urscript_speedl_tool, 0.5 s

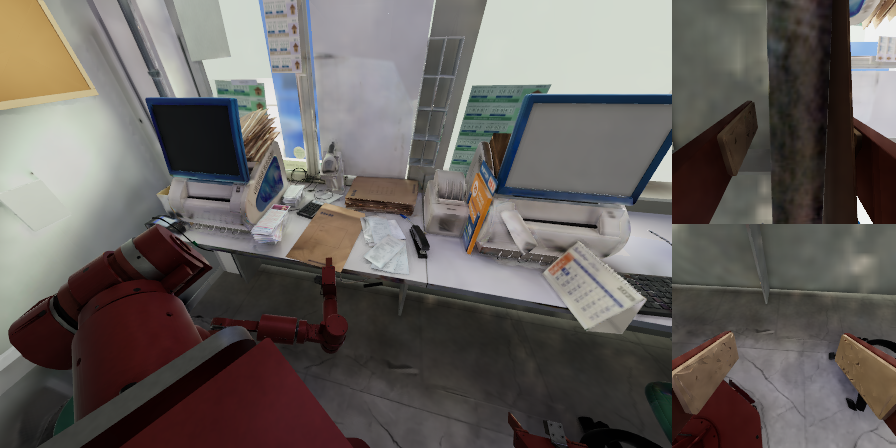R 429 713 134, 16 69 70, 98 -1 -21, 74. L -51 644 585, -4 0 100, 0 -100 0, 44. Base. Head 48 40. Camera 626, -2 61 79, 100 4 0

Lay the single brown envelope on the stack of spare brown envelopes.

speedl(in_tool([0.000, 0.000, 0.000, 0.00, 0.00, 0.00]), a=5) # right
rq_move(1) # right
speedl(in_tool([0.004, 0.000, -0.014, 0.00, 0.01, 0.00]), a=5) # left
rq_move(116) # left
set_base([0.000, 0.000, 0.000])
set_head([0.00, 0.00])
